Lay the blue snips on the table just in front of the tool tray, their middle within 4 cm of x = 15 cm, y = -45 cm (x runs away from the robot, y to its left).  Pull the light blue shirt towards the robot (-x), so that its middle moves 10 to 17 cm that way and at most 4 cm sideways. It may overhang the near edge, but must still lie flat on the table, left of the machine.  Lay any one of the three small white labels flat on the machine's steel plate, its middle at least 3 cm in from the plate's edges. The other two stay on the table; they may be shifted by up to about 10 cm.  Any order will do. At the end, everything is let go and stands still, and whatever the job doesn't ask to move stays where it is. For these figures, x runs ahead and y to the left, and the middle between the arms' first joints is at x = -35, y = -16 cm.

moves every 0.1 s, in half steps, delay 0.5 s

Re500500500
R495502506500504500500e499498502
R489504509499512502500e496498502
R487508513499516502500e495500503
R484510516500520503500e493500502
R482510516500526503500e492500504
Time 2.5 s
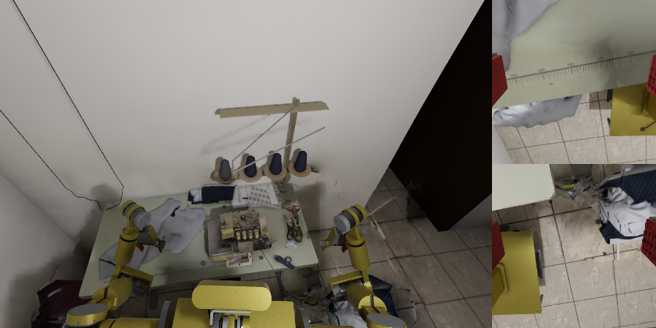C545 R603774381499600505600501497085e614747334 L386778382499600498600501494084e374748340

R477514518497530503500e489498507
R475516521497532503500e488498505
R472518521497536503500e486498507
R472520521496540502500e486498507
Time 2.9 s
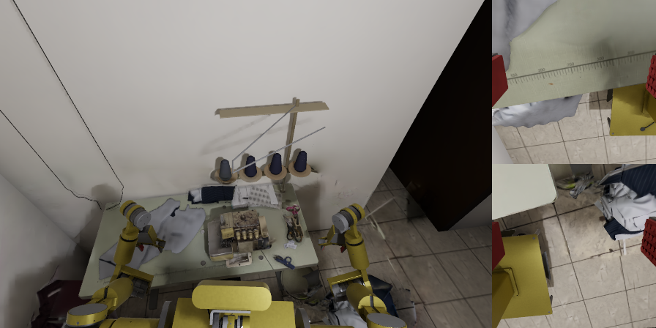C545 R602776383498600504599502484085e613747335 L386778382499600498600501494084e374748340

R471520523496542502500e486498507
R470522524499542502500e485498506
R468524526499544502500e484498507
R468524523496546502500e484496507
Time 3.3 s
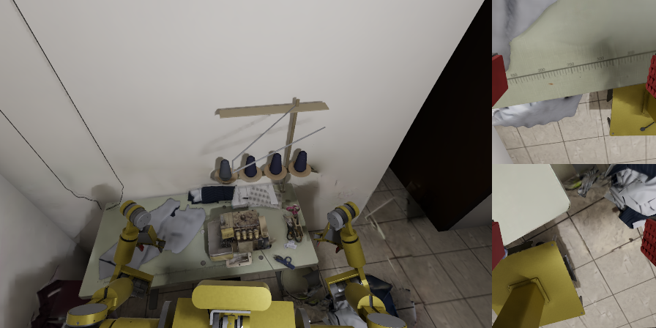C545 R597779387497600503591504459085e611747336 L386778382499600498600501494084e374748340

R468524523496548502500e482496509
R467526524497548500500e482496509
R468526523497548500500e484496507
R469526521498546499500e484496507
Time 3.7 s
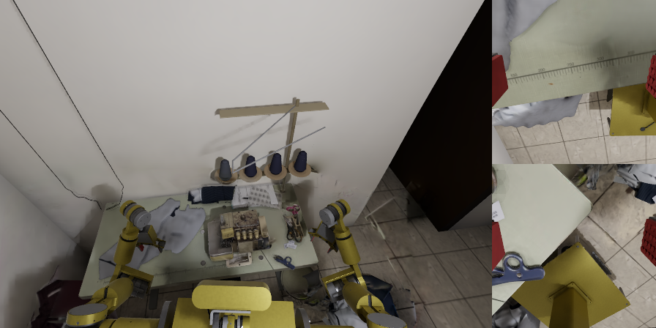C545 R591784392497600502571504430085e608746337 L386778382499600498600501494084e374748340

R471526520498546499500e482496506
R471526520498544499500e481496507
R472526518498544499500e482494509
R473524517498542499500e484494507
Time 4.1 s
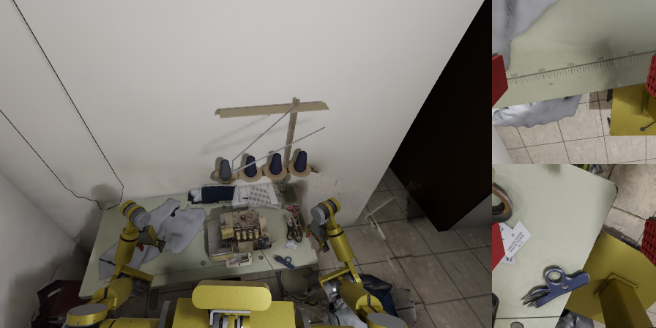C545 R584790397496600500540502408085e604746338 L386778382499600498600501494084e374748340

R476522516498538499500e484494507
R477522515498536499500e485494506
R478520513498532499500e488496505
R483518512500528497500e489496504
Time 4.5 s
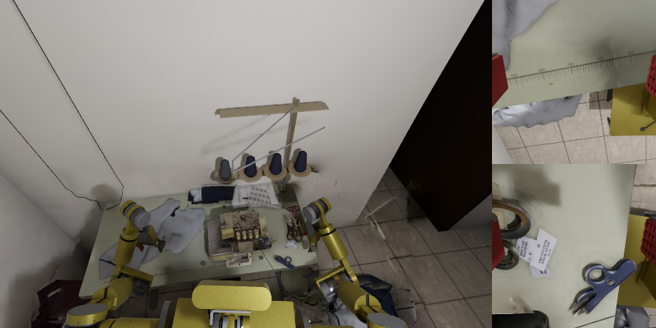C545 R578796401498600500505500400085e601745339 L386778382499600498600501494084e374748340

R484514510501526498500e490498502
R485512508501522498500e493498502
R489510507500516500500e493498502
R492508506500512500500e495498503
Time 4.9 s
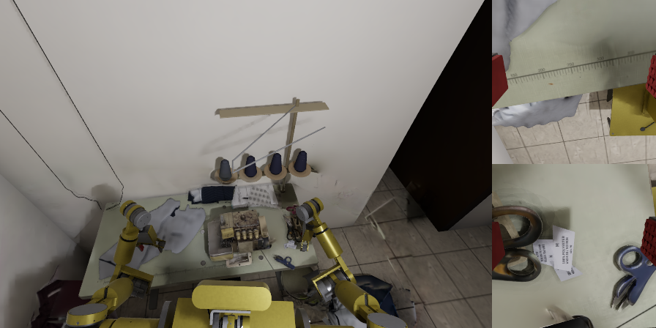C545 R574800403498600499476499403085e598745340 L386778382499600498600501494084e374748340

R496504505500508500500e496498502
Re499498502
hold
hold
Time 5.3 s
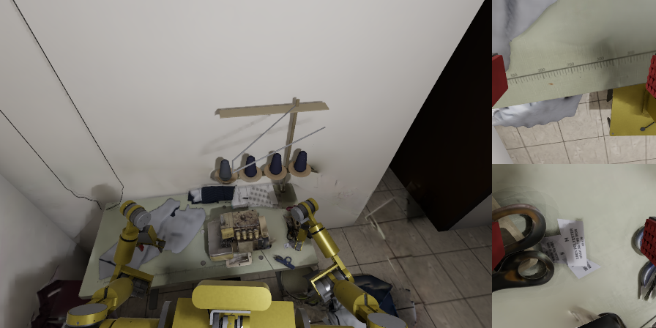C545 R571803405500600500460499408085e596744341 L386778382499600498600501494084e374748340

hold
hold
R495502503501498498482
R491506505501498498482
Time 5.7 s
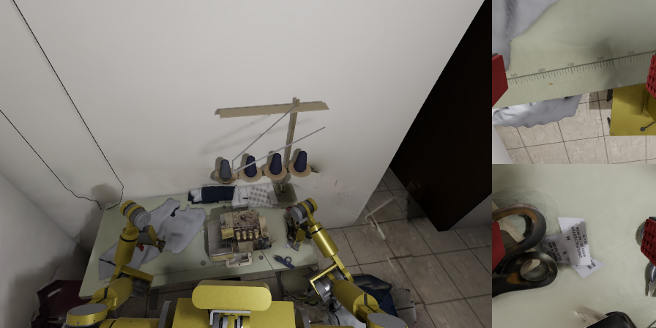C545 R571804405500600500457499410085e595744341 L386778382499600498600501494084e374748340

R489508504500500500470
R489508504500500500486
R489506504500500500476
R489506504500500500485e508492506
R491506505500500500474e510492506
R496506505500500500486
R495508503500500500475
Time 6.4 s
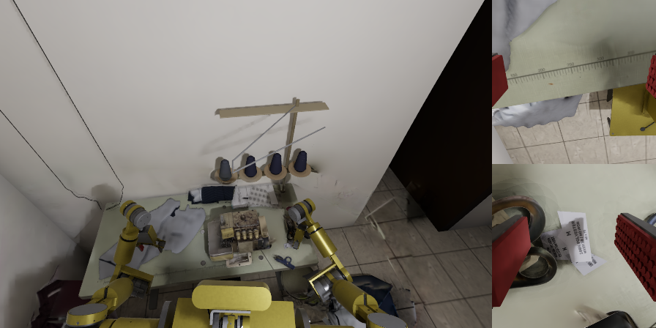C545 R569805406500600500457500410049e595744341 L386778382499600498600501494084e374748340

R493510502500500500487
R496506502500500500495
R497506500
R499508502
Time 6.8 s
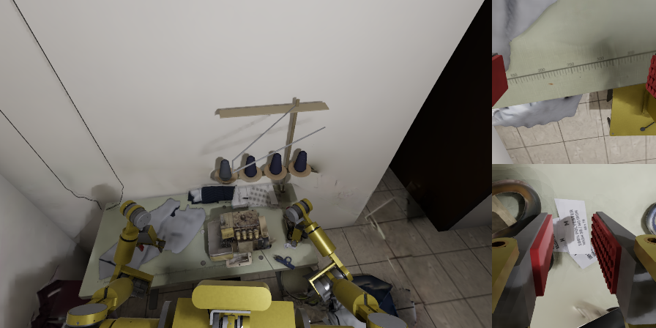C545 R566806407500600500457500410013e595743342 L386778382499600498600501494084e374748340

R497508500e513496503
R497508500e515494504
R503506503
R502506501
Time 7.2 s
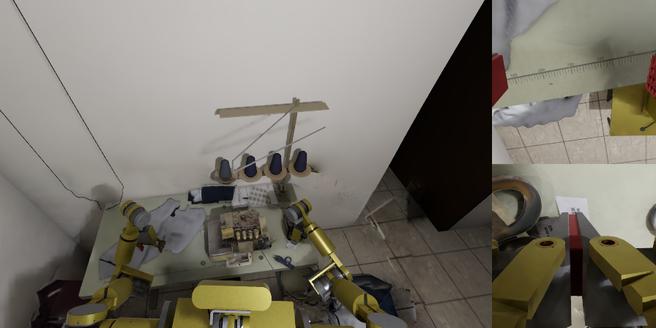C545 R566808408500600500457500410000e595743342 L386778382499600498600501494084e374748340

R500504500
R500504500
R499504502
R500506500
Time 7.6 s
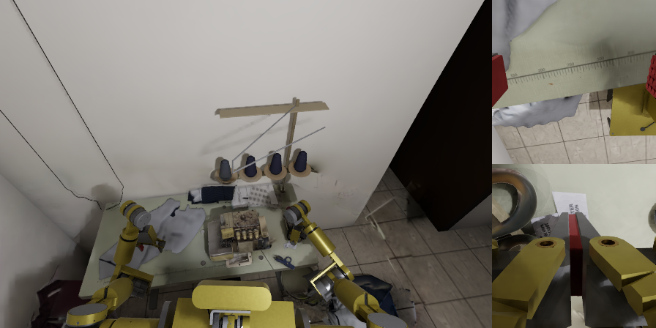C545 R565809408500600500457500410000e596742342 L386778382499600498600501494084e374748340

R500506500
R500504500
R500504500
R500506500
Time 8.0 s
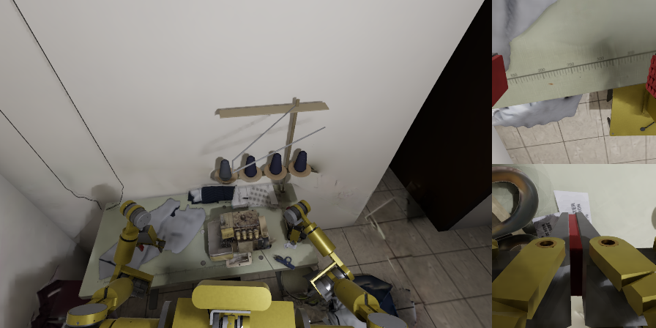C545 R565810408500600500457500410000e596742342 L386778382499600498600501494084e374748340

R500506500e510496503
R500504500e512494505
R502504501
R500504500
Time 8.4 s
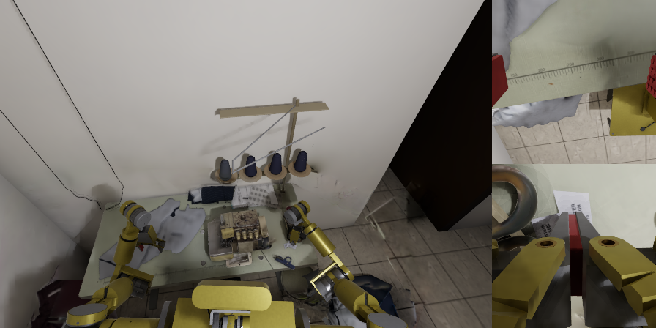C545 R565811408499600500457500410000e597743342 L386778382499600498600501494084e374748340

hold
hold
hold
hold
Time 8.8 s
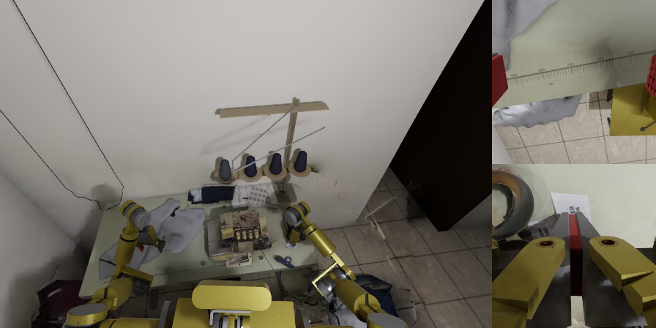C545 R565812408500600500457500410000e598742342 L386778382499600498600501494084e374748340

R500502500
R500504500
hold
R500504500
R500504500
R500504500
R500504500
R500504500
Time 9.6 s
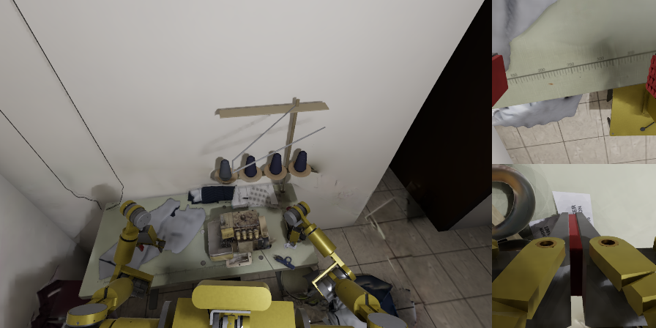C545 R565813408500600500457500410000e598742342 L386778382499600498600501494084e374748340

R500504500
R500504500
R500504500
R500504500
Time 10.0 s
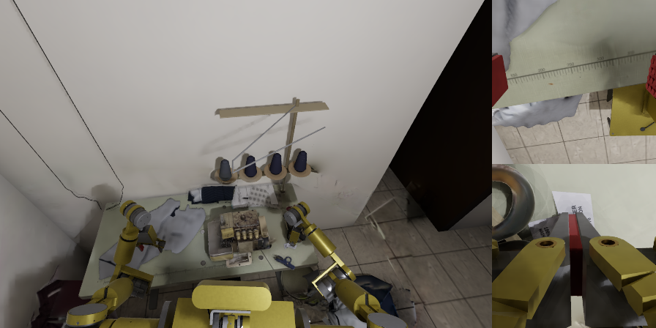C545 R565813408499600500457500410000e598743342 L386778382499600498600501494084e374748340

R500504500
R500500500
hold
hold
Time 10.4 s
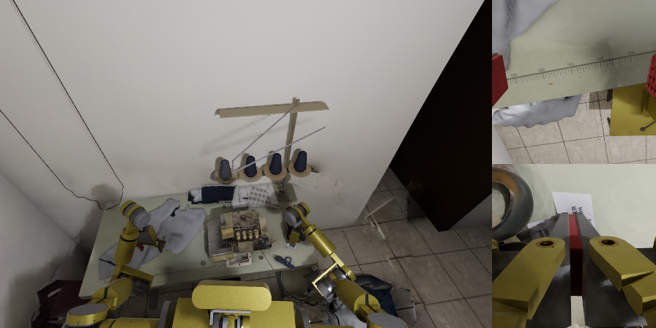C545 R565814408499600500457500410000e598743342 L386778382499600498600501494084e374748340

R501498498
R501496498
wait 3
R501502493
R502500488
R501502490
R501504490
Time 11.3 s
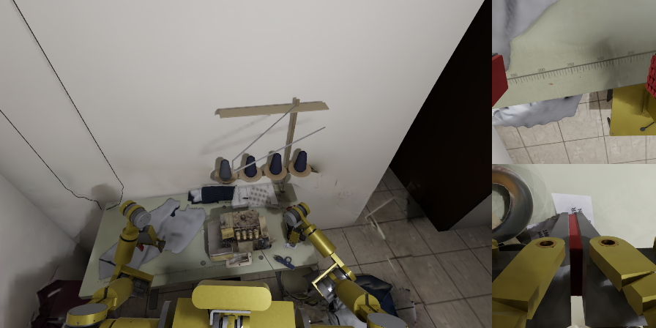C545 R565814408500600500457500410000e598743342 L386778382499600498600501494084e374748340

R501502490
R502502491
R501502493
R501502493
R501500493
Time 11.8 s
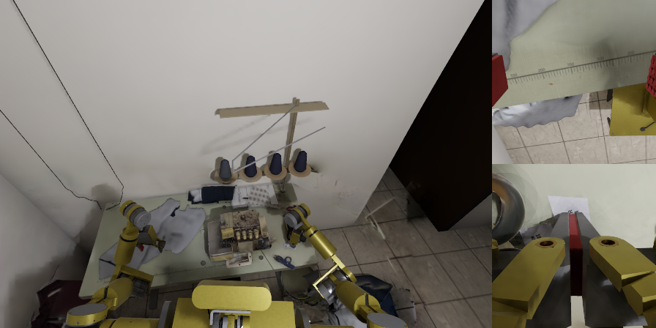C545 R565814406499600500457500410000e599744341 L386778382499600498600501494084e374748340

R501500493
R499502494
R501502496
R501500496
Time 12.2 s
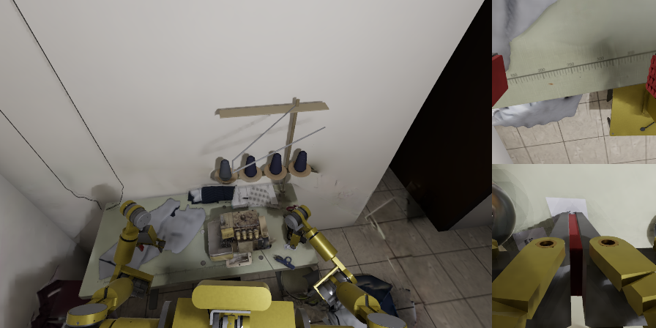C545 R565814404499600501457500410000e599746339 L386778382499600498600501494084e374748340

R501500496
R501502496
R501502496
R501500496
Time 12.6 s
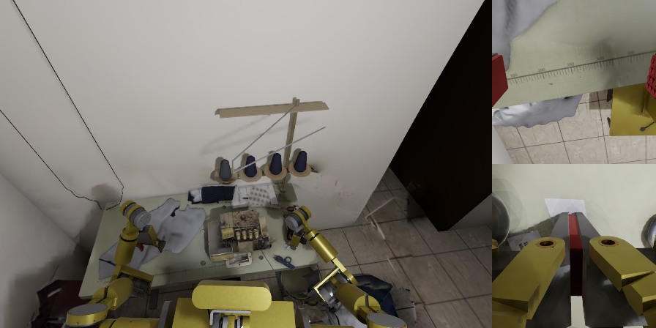C545 R565814403499600501457500410000e600747339 L386778382499600498600501494084e374748340

R499500494
R499502494
R501502496
R501500496
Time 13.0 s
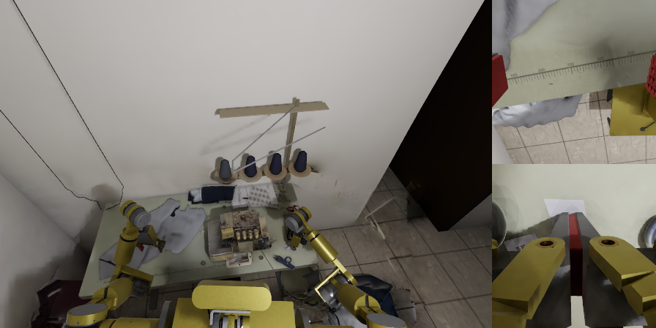C545 R566814403499600501457500410000e600747338 L386778382499600498600501494084e374748340

hold
hold
hold
hold
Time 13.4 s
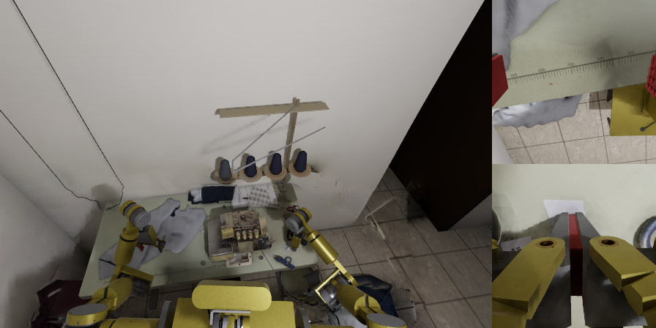C545 R566815402499600501457500410000e600748338 L386778382499600498600501494084e374748340

R498502499
R500500500
R500500500
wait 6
R503480500500500500514
R504462501500500500507
R505468504500500500521
R507478504500500500515
R510482503500500500529
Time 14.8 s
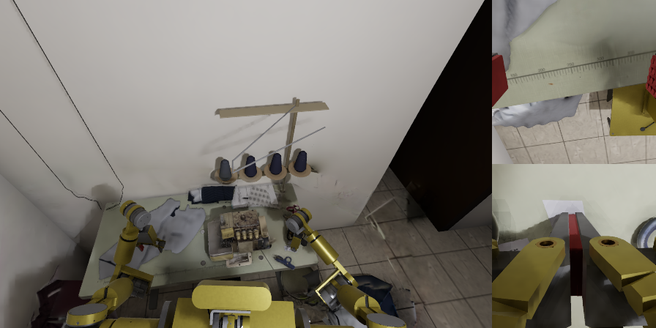C545 R566815401499600501457500410000e600748337 L386778382499600498600501494084e374748340

R512482505502500501520
R513484503502500501530
R513484503500500500520
R506490502500500500514
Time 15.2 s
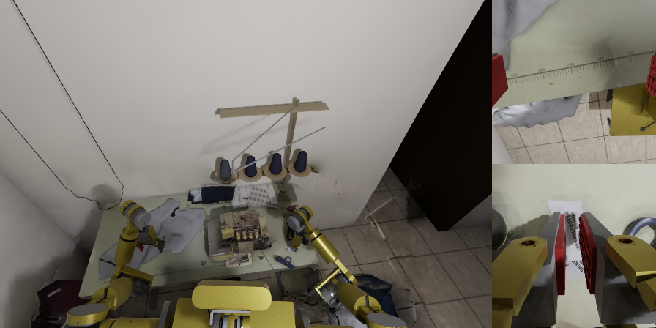C545 R567809400500600499457499410018e601746339 L386778382499600498600501494084e374748340

R502496501
hold
hold
hold
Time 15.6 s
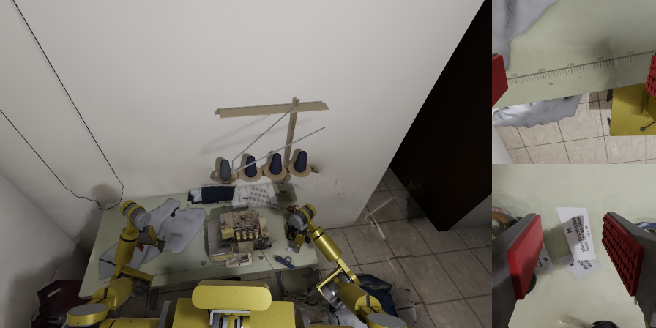C545 R569806401499600500457500410047e602746339 L386778382499600498600501494084e374748340

R501514498500488500500e505502497
R502540494500464500500e519508490
R503546490498460499500e520510488
R505524491498482499500e511506493
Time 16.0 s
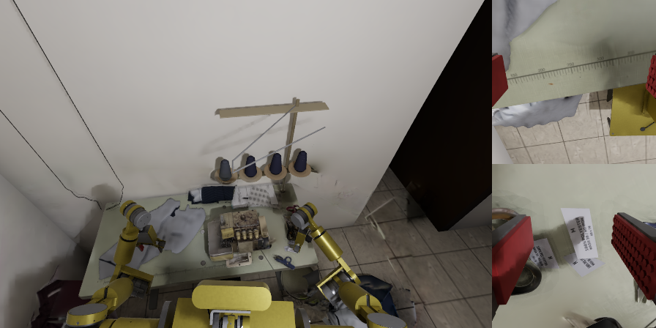C545 R570805401499600500457500410054e603745339 L386778382499600498600501494084e374748340

R501506498
hold
hold
hold
R498502499500500500479
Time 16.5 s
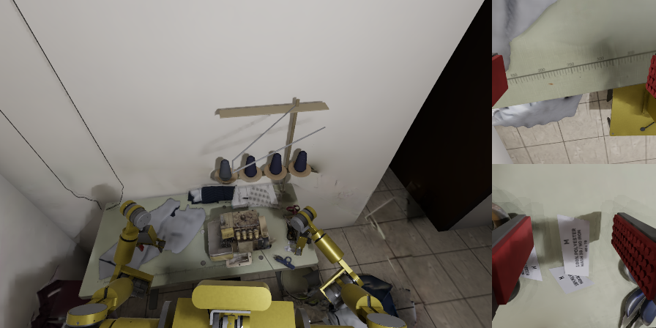C545 R570812400500600500478500403054e605746338 L386778382499600498600501494084e374748340

R500502500500500500479
R500502500500500500486
R500504500
R500504500501500498505
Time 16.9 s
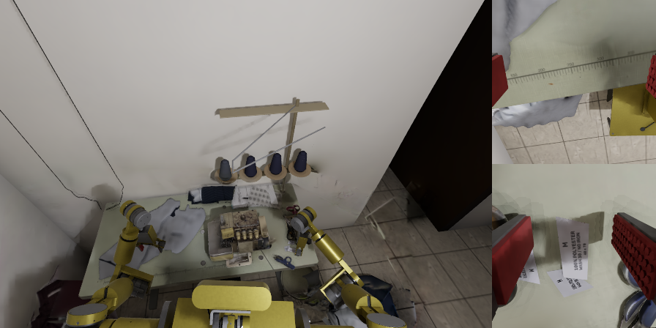C545 R570812400500600500478500403054e605747338 L386778382499600498600501494084e374748340

R500504500
R500506500
R500504500
R500504500
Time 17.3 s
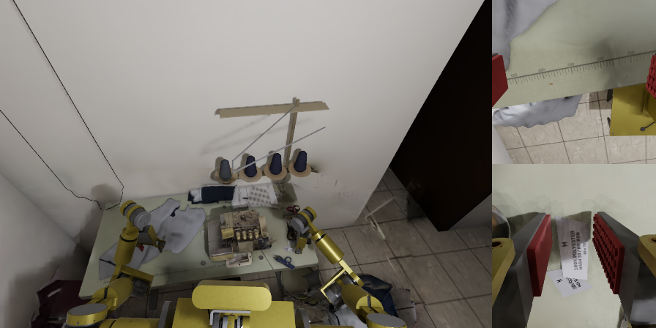C545 R570812400499600500478500403031e605747338 L386778382499600498600501494084e374748340

R500504500
R501504498
R500504500
R500504500
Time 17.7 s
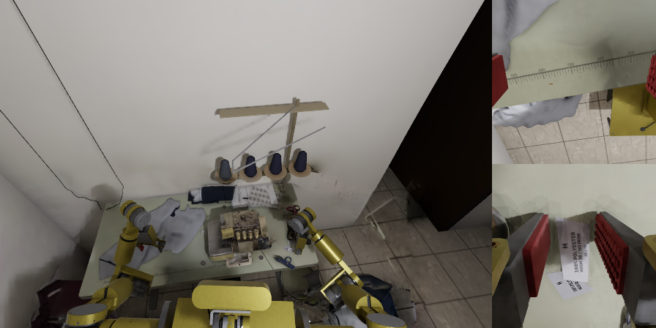C545 R570813400500600500478500403032e605747337 L386778382499600498600501494084e374748340

R498504499
R498506499
R500506500
R501504498
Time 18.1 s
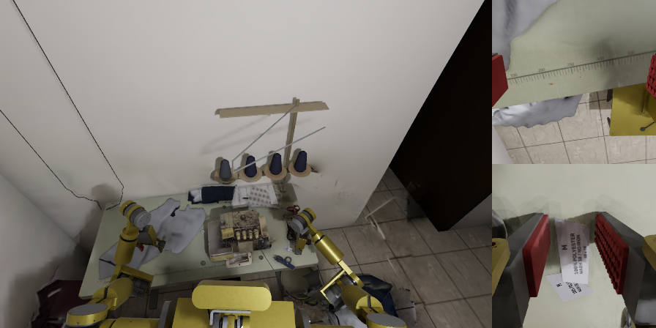C545 R570814400500600500477500403032e605747337 L386778382499600498600501494084e374748340

R500504500
R500504500
R500504500
R500504500
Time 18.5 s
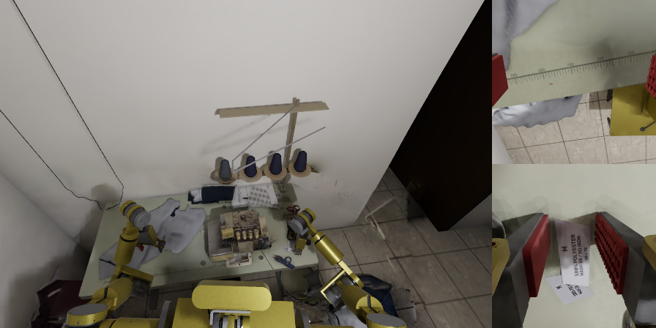C545 R570815400500600500477500403032e605747337 L386778382499600498600501494084e374748340

R500500500
hold
R500500500
R500498497
